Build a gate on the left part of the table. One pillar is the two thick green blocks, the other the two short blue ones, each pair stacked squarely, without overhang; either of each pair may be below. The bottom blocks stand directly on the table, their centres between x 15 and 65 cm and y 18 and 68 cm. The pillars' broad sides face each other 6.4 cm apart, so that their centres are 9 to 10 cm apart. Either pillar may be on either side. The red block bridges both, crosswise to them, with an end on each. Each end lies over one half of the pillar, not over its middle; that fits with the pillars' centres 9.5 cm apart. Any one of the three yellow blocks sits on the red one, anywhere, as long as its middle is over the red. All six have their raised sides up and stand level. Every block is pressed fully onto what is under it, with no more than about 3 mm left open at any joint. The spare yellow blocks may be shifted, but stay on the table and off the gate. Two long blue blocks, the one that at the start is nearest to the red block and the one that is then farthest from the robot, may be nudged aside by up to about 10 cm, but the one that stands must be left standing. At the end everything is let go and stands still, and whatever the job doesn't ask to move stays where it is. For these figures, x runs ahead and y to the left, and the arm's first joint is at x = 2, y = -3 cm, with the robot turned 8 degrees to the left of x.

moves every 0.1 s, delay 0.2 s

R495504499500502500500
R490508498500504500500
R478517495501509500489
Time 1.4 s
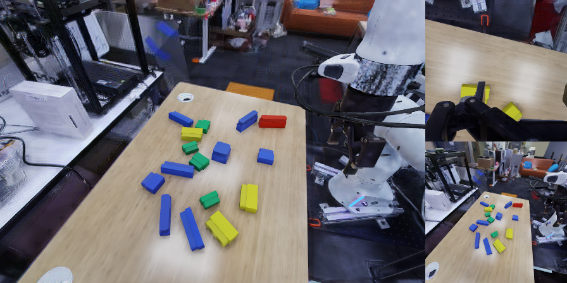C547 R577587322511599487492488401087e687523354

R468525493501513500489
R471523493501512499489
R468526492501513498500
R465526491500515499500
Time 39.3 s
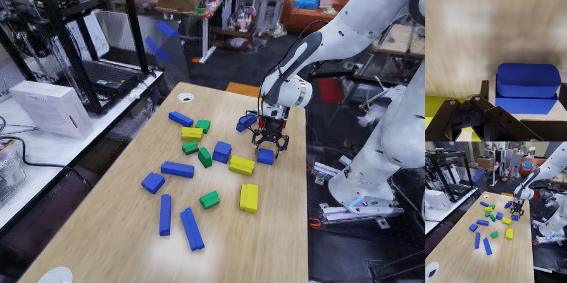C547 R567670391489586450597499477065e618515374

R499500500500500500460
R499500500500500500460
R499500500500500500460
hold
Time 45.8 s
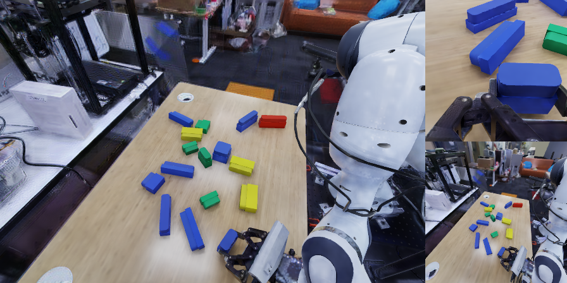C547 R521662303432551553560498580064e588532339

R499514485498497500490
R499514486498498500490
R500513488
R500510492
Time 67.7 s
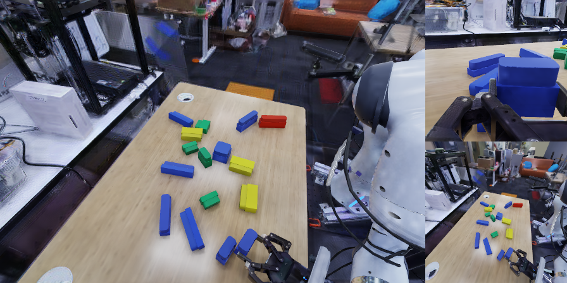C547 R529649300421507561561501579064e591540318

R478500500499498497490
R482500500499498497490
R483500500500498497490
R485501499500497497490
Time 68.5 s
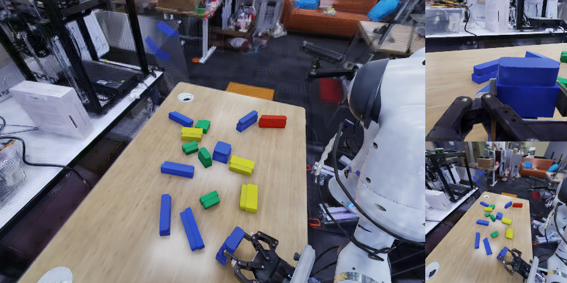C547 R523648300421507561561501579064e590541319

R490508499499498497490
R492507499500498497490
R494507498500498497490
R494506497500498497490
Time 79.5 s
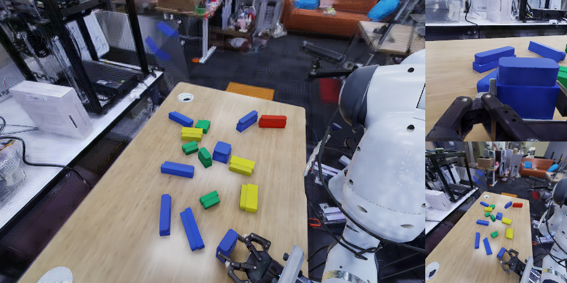C547 R519655301421511560560499580064e587544319

R498506496
R498508496
R498508496
R498508496
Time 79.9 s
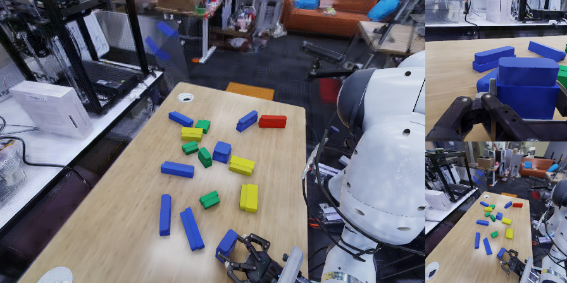C547 R519656301421510560561499580064e586545318

R498508497
R498508497
R499508497
R499508497
R499508498
R500508498
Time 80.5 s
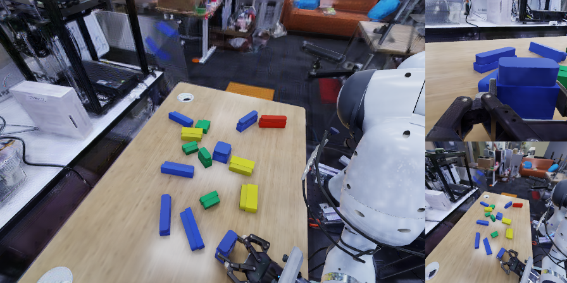C547 R519656301421509560560500580064e586545318

R500500500500500500490
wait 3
R500502500
R500504500
R500505500
R500507500
R500509500
R501510501
R501512501
R501514501
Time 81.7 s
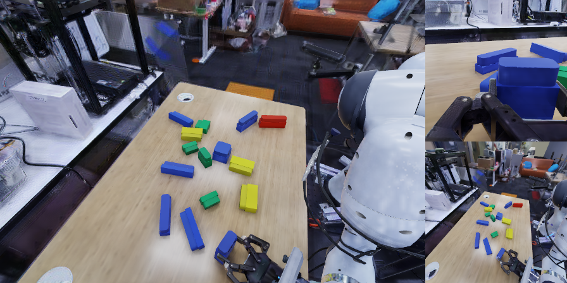C547 R519655300420508560560501580064e587545317

R500500500500500500490
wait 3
R500496500
R501492500
R501488500500500499490
R501484500501499498490
R502480500
R502476500501499497490
R502477501501499497490
R503480501501499497490
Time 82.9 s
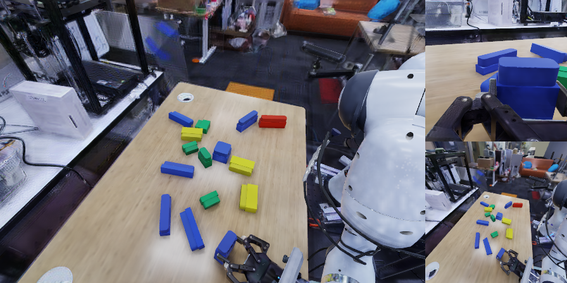C547 R518655300420508560560501580064e587545317

R505483502
R506486503
R507487504
R507487504
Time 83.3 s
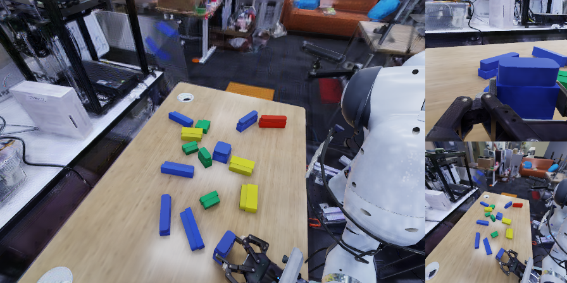C547 R517653299420508560560501580064e588543318

R506486504
R504487503
R501490502
R500495502
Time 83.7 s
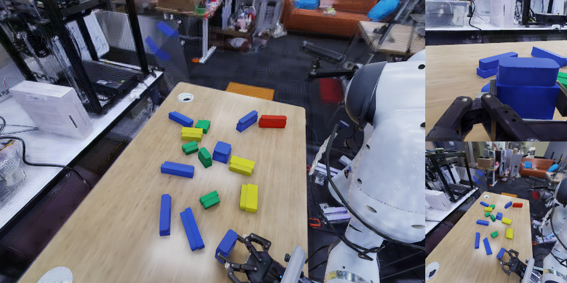C547 R519651300420509559559499581064e589542318

R499500502
R499503501
R499504500
R499504499
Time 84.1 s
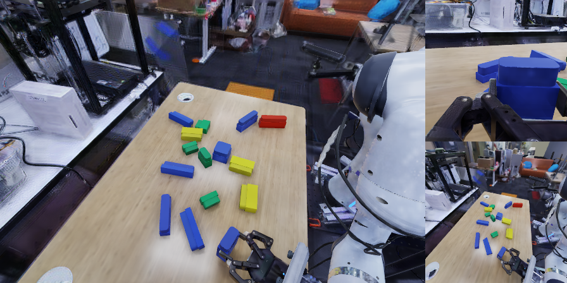C547 R519648300420509559559499581064e591539320

R499504498
R499504498
R499504498
R499504498
R499504499
R499503499
R498502498
R498500498
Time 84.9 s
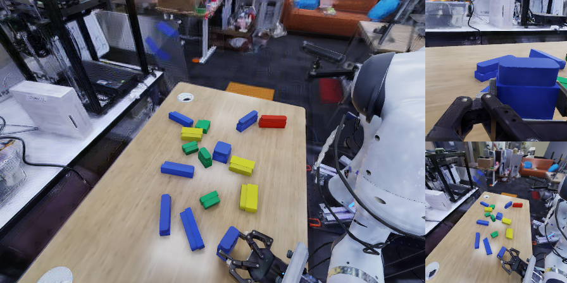C547 R520649301420510559559498581064e591539320

R498499499
hold
hold
hold
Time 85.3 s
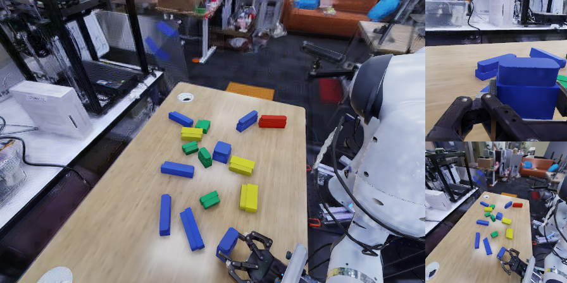C547 R519650300420510559559499580064e590540320

hold
R501502500
R502504499
R502505498
R501503498
R501502498
R500500498
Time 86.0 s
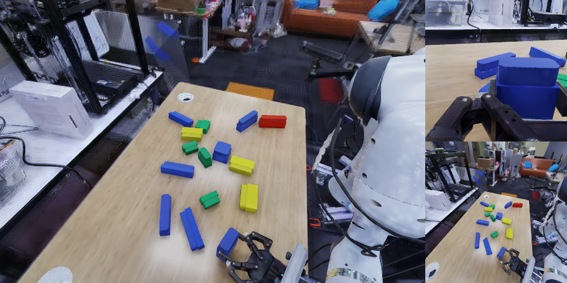C547 R519651300420510559560498580064e590540319

R500499498
R500499498
R501499498
R501499498
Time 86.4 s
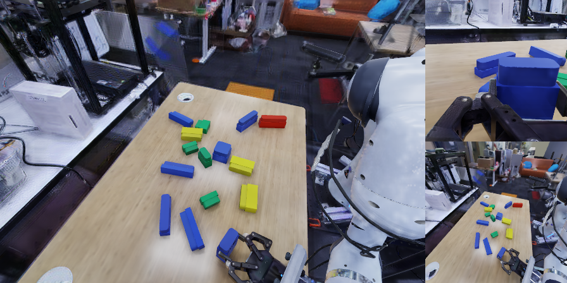C547 R519651300420510560560498580064e589541319

R501499498
hold
hold
hold
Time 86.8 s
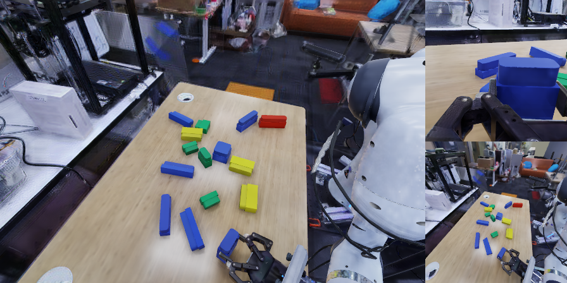C547 R520651300420510559559499580064e590541319

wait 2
R499502501
R499504500
R499505500
R499506499
R499506499
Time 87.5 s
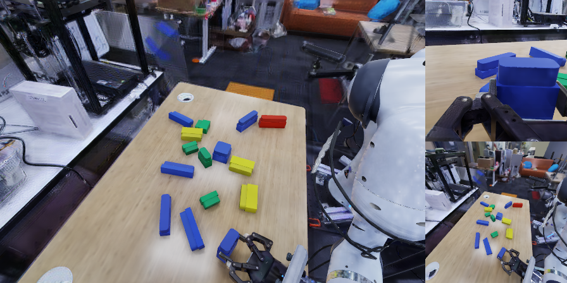C547 R520651300420510559560499580064e590541319

R499506498
R499507498
R498507498
R498507498
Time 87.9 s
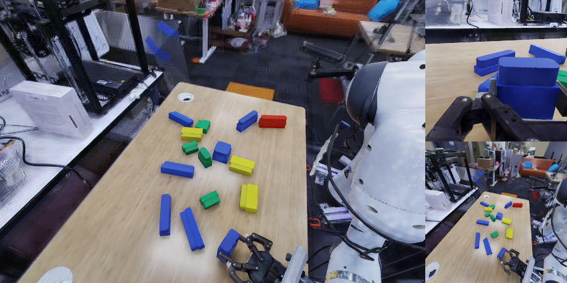C547 R520653300420510560560499580064e589542318

R498506498
R498506498
R497506498
R497506497
